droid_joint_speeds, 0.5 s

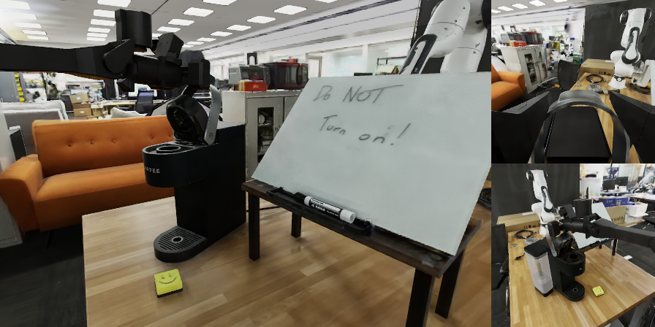R joints 11 128 128 -6 1 0, 656 130 428, 98 19 -11, 19 -98 0, 74. Camera 248 -476 416, 65 71 -28, 73 -68 -1

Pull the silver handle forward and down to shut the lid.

[0.00, 0.08, 0.13, -0.05, 0.00, 0.00, 0.61]
